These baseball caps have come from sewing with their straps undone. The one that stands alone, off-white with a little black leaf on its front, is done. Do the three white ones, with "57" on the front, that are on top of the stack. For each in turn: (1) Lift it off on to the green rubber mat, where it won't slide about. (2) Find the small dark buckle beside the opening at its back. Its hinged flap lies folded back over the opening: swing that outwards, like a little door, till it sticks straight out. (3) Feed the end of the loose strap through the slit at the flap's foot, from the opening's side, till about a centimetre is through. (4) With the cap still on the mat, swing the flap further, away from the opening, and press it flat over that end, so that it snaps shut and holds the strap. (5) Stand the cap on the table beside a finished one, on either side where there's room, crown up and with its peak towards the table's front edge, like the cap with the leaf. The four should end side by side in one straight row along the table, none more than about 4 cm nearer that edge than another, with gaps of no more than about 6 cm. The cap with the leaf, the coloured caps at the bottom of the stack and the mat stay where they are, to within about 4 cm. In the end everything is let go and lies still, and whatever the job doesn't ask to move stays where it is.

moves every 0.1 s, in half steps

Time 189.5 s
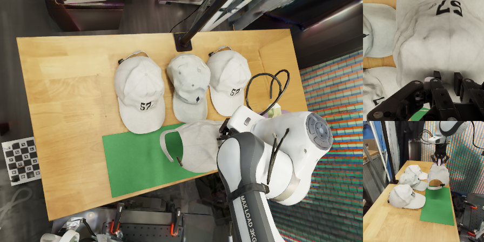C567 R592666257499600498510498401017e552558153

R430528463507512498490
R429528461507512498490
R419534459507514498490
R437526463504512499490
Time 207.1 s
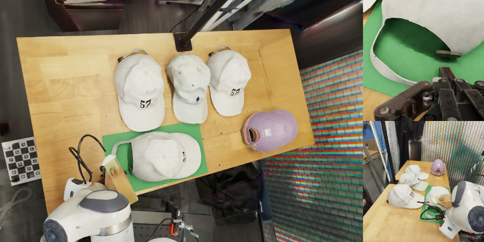C567 R530720232551581530552499414000e545565177

R506488496497464501500
R505488498499480502500
R503488503500492500500
R500490506
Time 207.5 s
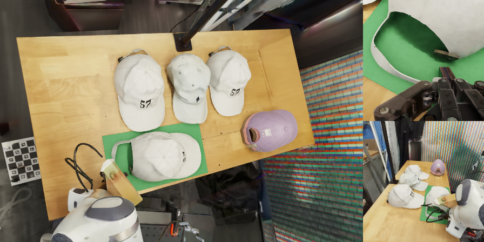C567 R531719231547581534561498421000e545564173

R499492508
R498494506
R498496506
R499496504
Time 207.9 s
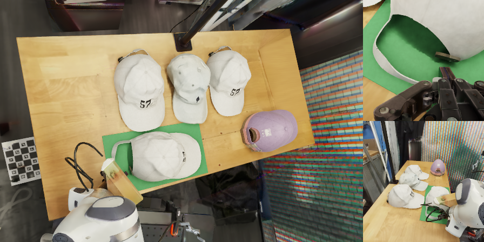C567 R531719232547581535562498421000e545563173

hold
hold
hold
hold
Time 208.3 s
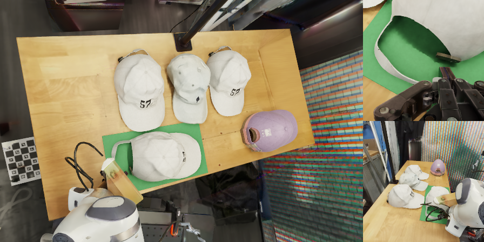C567 R531718232547581535562498421000e545563172

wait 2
R499500504503518499500
R497500508505534498500
R495500513508548496500
R490502518508554496500
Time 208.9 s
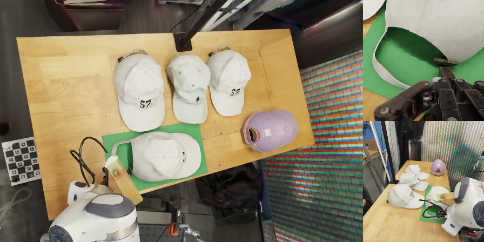C567 R532717233551580531553500415000e545563172

R484510516508558496500
R483514513506560496500
R482518511505560493500
R482520511505562493500
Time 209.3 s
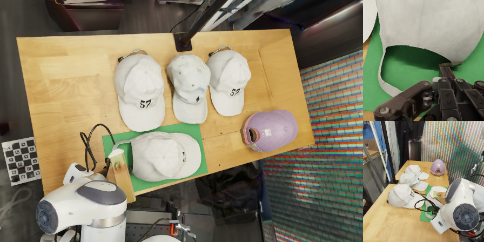C567 R532715236558579521528504404000e545566178

R482522509505562493500
R484522509505562493500
R487522508503562492500
R491522507503562492500
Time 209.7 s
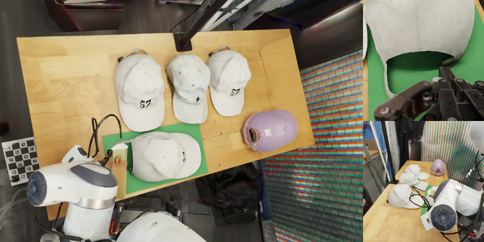C567 R531715238563577507501508400000e545569185

R494522506503564492500
R494522504500564494500
R497520503500564494500
R499520502500562494500
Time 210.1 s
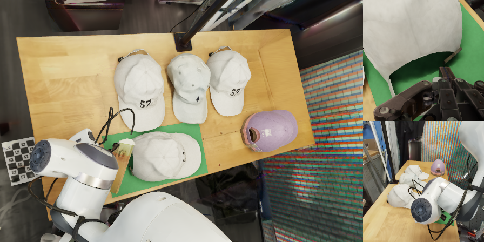C567 R531715240562578489468511406000e546574192

R499518502498562493500
R502518501498562493500
R502518501498562493500
R503518499498562493500
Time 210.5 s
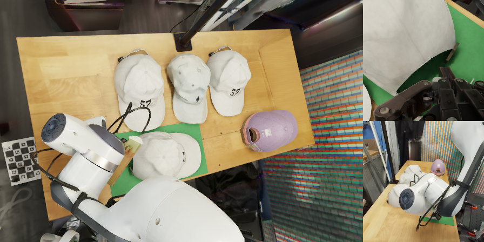C567 R531715242557578476446513417000e548576195

R503518499498562495500
R503518499498564495500
R502516494496548494500
R501516492492530493500
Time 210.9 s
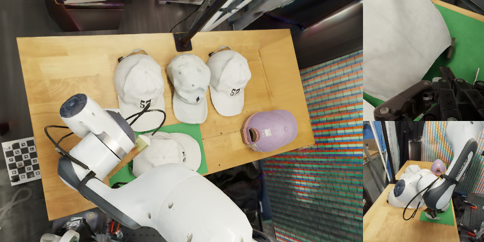C567 R533716244547580463425515436000e550578198

R496516486492516493500
R493516483490512492500
R493514483491510495500
R493514485491508495500
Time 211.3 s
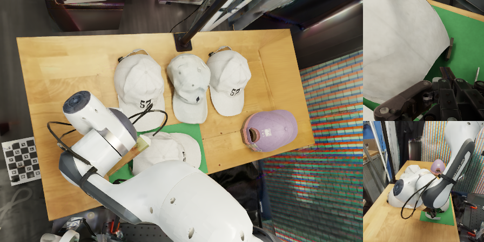C567 R533716243546579460422515439000e550579199

R493512489493506495500
R496510494495504496500
R499506497
hold
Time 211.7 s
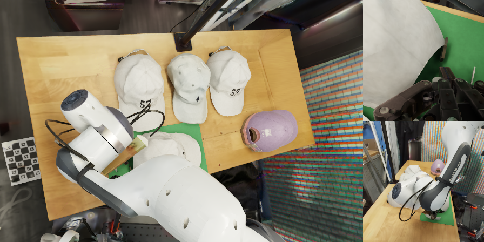C567 R532718242547577456421514440000e550581201

hold
R502496501
R502496501
R503496499
R503496499
R503496499
R503496499
R503496499
R503496499
R502498494498484499500
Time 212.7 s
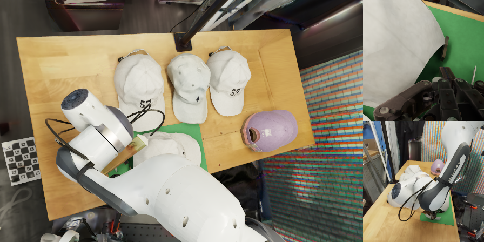C567 R532718242547577456421514441000e549582201

R501498490496470499500
R500500487495456496500
R503500484495448496500
R508498484497460497520
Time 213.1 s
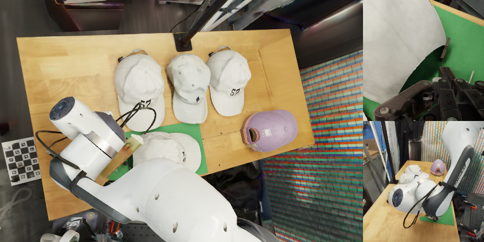C567 R531718241553575461430513430000e547581201

R516496484499474497520
R521496488502484501517
R525498490502488501508
R523500489503490503500
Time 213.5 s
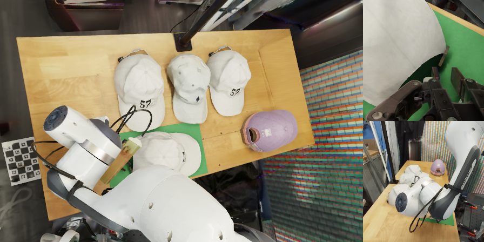C567 R532718238558574465437514424020e546580199

R523502489503492503500
R519504494502494505500
R514504496502494505500
R510506501502494505500
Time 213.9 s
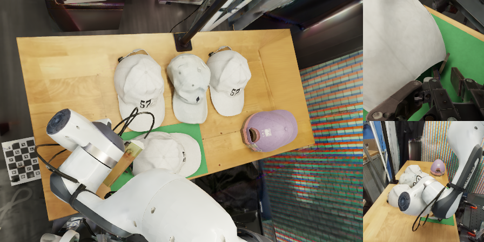C567 R534717237558573465437514424019e546578198

R508506503502494505500
R506506502502494505480
R506506502502494505480
R506504502503494503484
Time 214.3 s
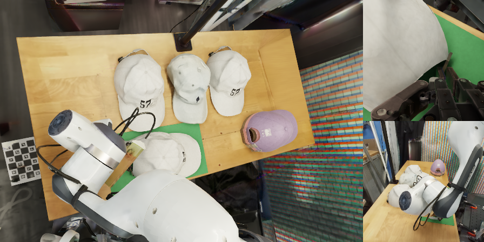C567 R535718237557574466437513423006e547578197

R504502499501496503493
R503502499500496500495
hold
hold
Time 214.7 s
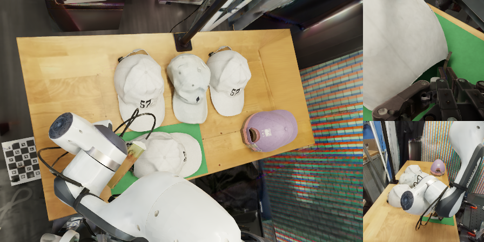C567 R535718237558575468439513422004e547577197

hold
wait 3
R497502501501486504496
R496504499501470511496
R494504498501458511496
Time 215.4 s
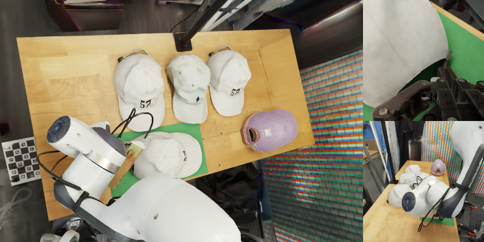C567 R535718237559576472445512417004e547577196

R497504497501452511496
R499502497500448506497
R499502497498448506497
R499502497496446505497
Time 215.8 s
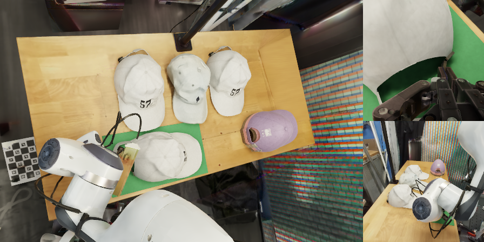C567 R534718236562577486468509406003e546573191

R501502498496446505497
R501502498497446503497
R501502498497448503497
R503502499497448503497
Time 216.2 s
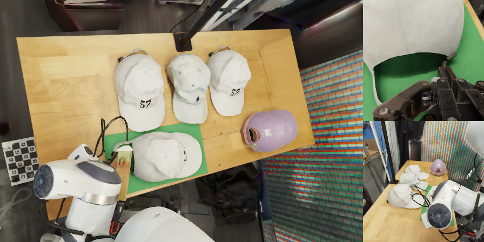C567 R533718235563578501495506400003e545570186

R503502499496448505497
R504502499494446504497
R504502499494446504497
R504502499494448504498
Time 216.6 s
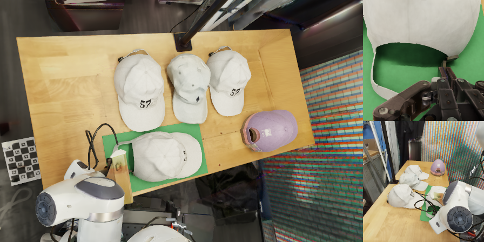C567 R533718234560578514519504402002e544568182

R506502500494448504498
R506502502494448504498
R506502502492450506498
R508502503492450506498
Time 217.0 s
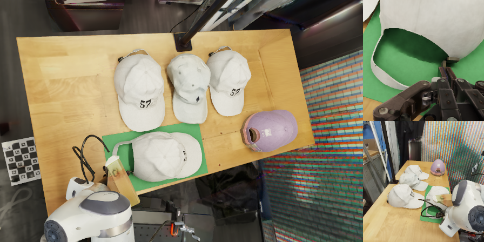C567 R533718232553579530549500413002e544564175

R508502503490450505498
R507500505494466504498
R506500508496482505498
R505500510497496503498
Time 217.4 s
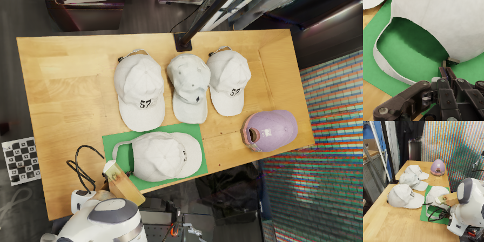C567 R533718231547580537564498423002e544563171

R505500510
R505500510
R505500510
R505500510
R505500510
R505500510
R505500510
R504500512
R504500512
R504500512
